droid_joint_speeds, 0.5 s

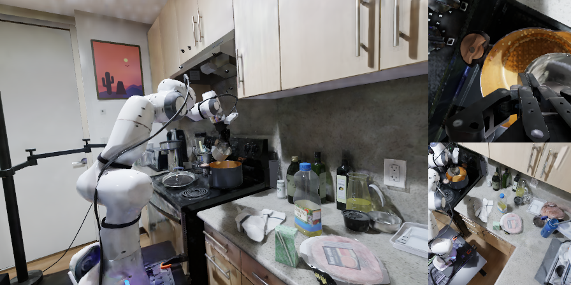R joints 39 29 1 -72 -12 120 -82, 638 468 314, 37 7 -93, -77 -54 -35, 5. Camera 30 -665 465, 41 91 -10, 91 -42 -7

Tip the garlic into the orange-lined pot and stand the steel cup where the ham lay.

[-0.02, 0.12, 0.06, 0.17, 0.02, 0.00, -0.02, 1.00]
